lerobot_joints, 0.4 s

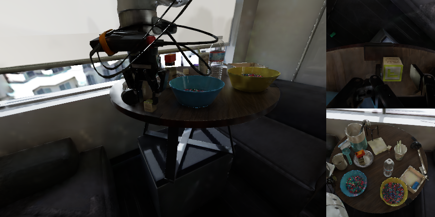R joints 10 17 25 -103 -10 118 99, 534 336 38, 0 0 -100, 87 50 0, 46. Camera 203 501 202, 73 -49 -47, -58 -82 -6
{"j1.pos": 9.6, "j2.pos": 17.5, "j3.pos": 25.2, "j4.pos": -102.6, "j5.pos": -9.6, "j6.pos": 118.1, "j7.pos": 99.2, "grip.pos": 54}

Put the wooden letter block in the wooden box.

{"j1.pos": 9.4, "j2.pos": 16.7, "j3.pos": 25.2, "j4.pos": -104.1, "j5.pos": -9.3, "j6.pos": 118.9, "j7.pos": 99.0, "grip.pos": 7}
